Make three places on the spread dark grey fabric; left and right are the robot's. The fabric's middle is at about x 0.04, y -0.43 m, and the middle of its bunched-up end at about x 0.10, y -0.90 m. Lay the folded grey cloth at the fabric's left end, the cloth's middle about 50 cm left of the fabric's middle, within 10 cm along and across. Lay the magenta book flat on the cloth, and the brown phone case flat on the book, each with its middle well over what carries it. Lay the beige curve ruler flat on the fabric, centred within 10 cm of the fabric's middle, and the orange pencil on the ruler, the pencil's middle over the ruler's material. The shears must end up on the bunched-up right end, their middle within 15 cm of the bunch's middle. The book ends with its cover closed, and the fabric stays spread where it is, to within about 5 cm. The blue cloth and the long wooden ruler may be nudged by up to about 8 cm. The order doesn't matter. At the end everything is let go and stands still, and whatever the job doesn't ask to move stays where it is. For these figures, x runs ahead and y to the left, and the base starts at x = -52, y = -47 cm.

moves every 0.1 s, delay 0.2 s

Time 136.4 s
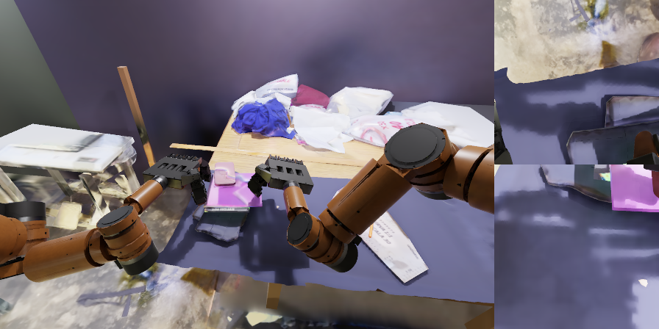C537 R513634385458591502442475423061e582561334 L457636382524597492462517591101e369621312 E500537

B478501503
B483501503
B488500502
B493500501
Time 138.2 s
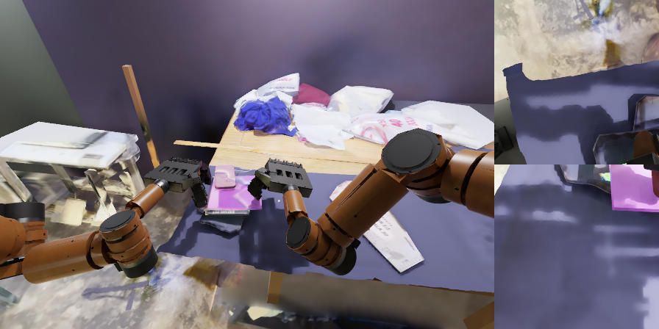C537 R511639384458591503441475423061e580566331 L456642381524597491463517591101e365622311 E500537

R499502500 L501502500
R499502499 L501502499
R499502499e502507501 L501502499
R499502500e502507501 L501503500e498495504
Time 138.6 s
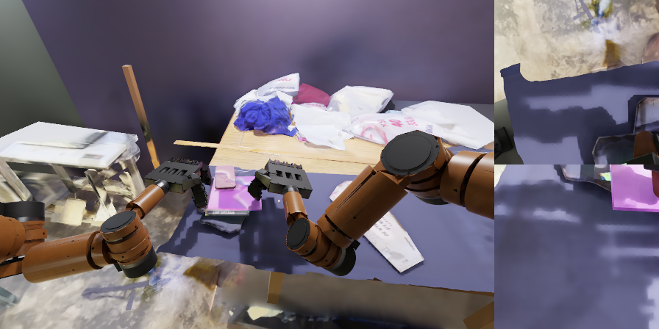C537 R511641384458591503441475423061e580567331 L456642381524597491463517591101e365622312 E500537

R499502500 L501502500e498495505
R499501500 L500501500
R499501500
R499501500 L501502499
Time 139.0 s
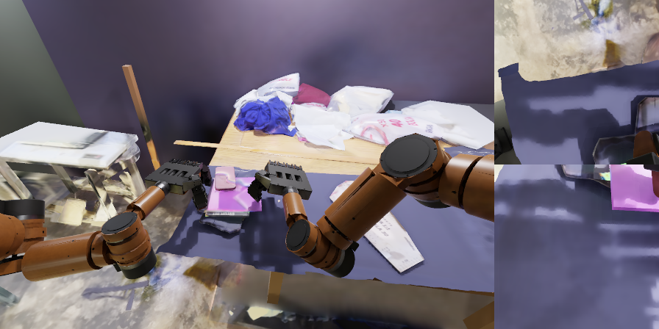C537 R511642384458591503441475423061e580568332 L456644381524597491463517591101e364621312 E500537

R499502499 L501502499
R498502499 L501502500
R498502500 L501502500e499495505
Le498494505
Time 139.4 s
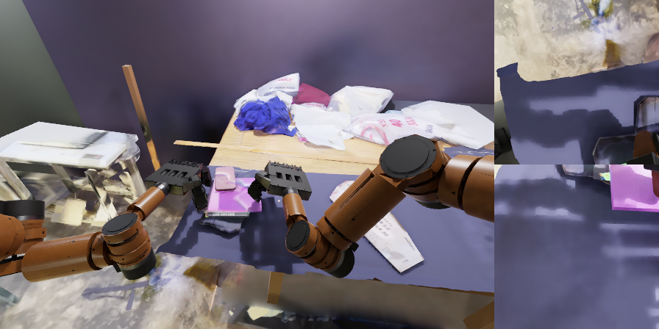C537 R511642384458591503441475423061e580569331 L456644381524597491463517591101e364621313 E500537

hold
hold
hold
L500500499
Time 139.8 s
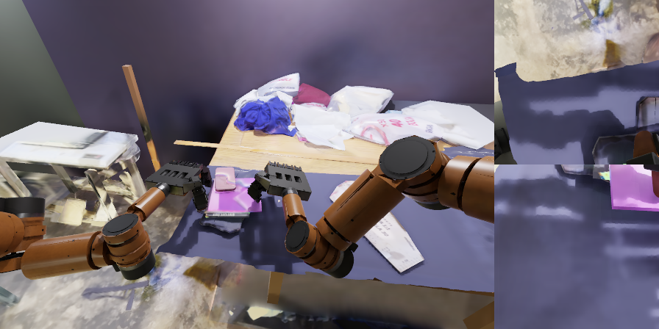C537 R511643384458591503441475423061e580569331 L456645381524597491463517591101e363620313 E500537

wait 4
R502500499 L497500500
R504500499 L494500500
R503500500502500499500 L491499500
R502500500504501499500 L490498500
R501501499504501500500 L493487500
R500502499503501500500 L496478500
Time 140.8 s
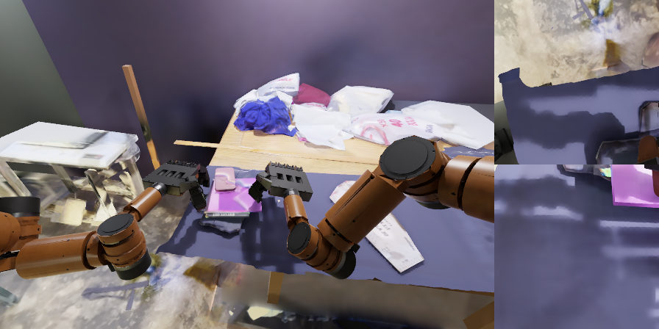C537 R512643383458590506441477423061e580570331 L453644381524597491464517592101e360618314 E500537

R500502499503501499500 L498476505501501500500e496482515
R500501499504501499500 L498478510501503500500e491478517
R500501499503501500500 L499486513501506501500
R500501499502500500500 L500495514501508501500
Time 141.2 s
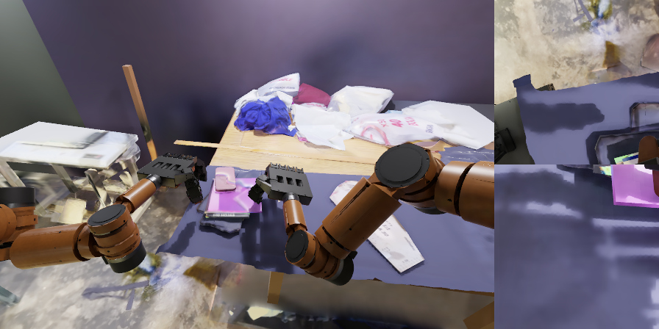C537 R512643383458590511439482423061e578573330 L452635383524597491466517592101e357613318 E500537

Re502509500 L498498515501508501500
R501501500502501500500e502510500 L498498515501508501500
R501502500 L499499516501508501500
L499500517501507501500e487479508
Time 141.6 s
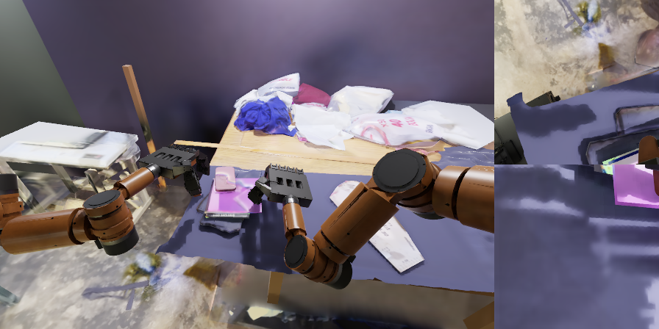C537 R512643383458590514439484422061e578576329 L452634388521597489478516596101e351606322 E500537

L498500517501507501500e488477509
L498499517502508502500
L499499516501508501500
L499499516501508501500
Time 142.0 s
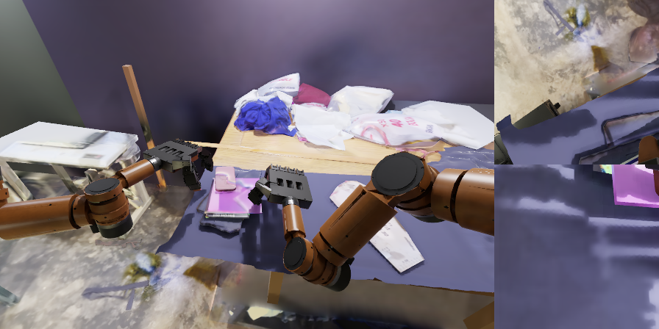C537 R512643383458590515439484422061e577577329 L452634394519597488488514598101e347600324 E500537

L499499517501507501500e497484506
L499499517501507501500e499484507
L499499517501508502500
Re504505502 L499500516501508501500
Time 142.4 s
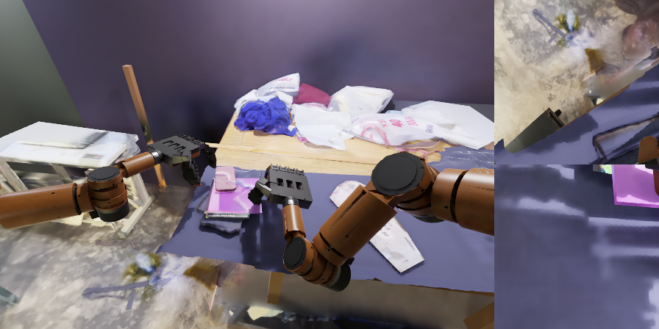C537 R512643383458590515439484422061e577577329 L452634401517598487500513599101e345595326 E500537

Re505505503 L500499517501508501500
L499500516501507501500
L500498514501506500500
L500500512500506500500
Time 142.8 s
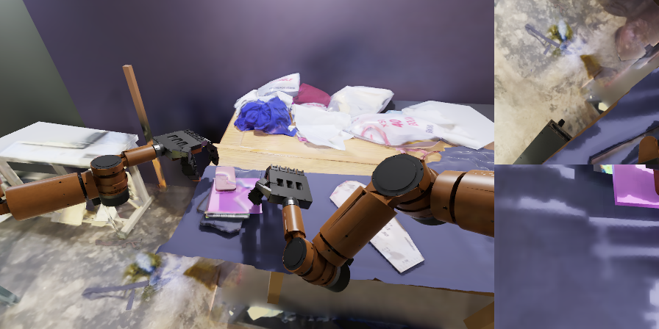C537 R512644383458590515439484423061e578578329 L452634408513598486513512598101e347594327 E500537

L501500511500505500500
L501499511501505501500
L500499510501505501500
L500499511500505500500e517508502
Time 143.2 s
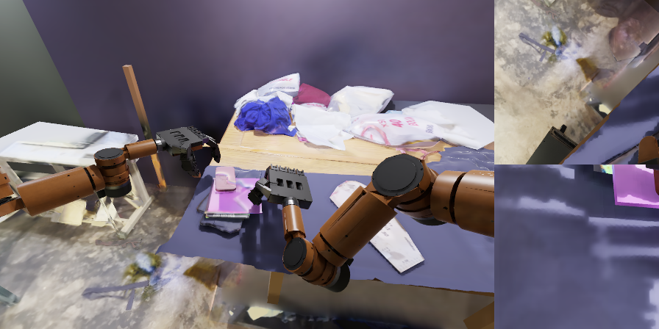C537 R512643383458590515439484422061e578578329 L452634413510598486523511597101e352595329 E500537

L501499507500503500500e513509500
L499501503
hold
hold
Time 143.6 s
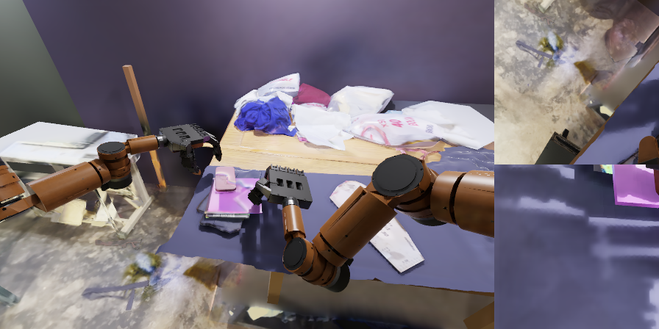C537 R512643383458590515439484422061e578578329 L452633416510599486527511596101e357597329 E500537

hold
L503505500
L506510500
L508512500
L508512500
L506509500
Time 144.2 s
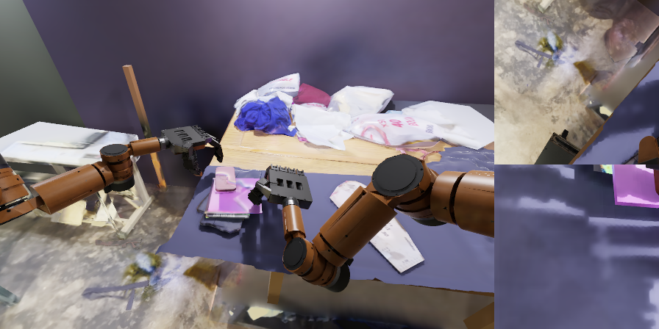C537 R512643383458590515439484422061e578578329 L454636417509599486527511596101e359598329 E500537

L503510500
L501512500
L500513499
L501508493
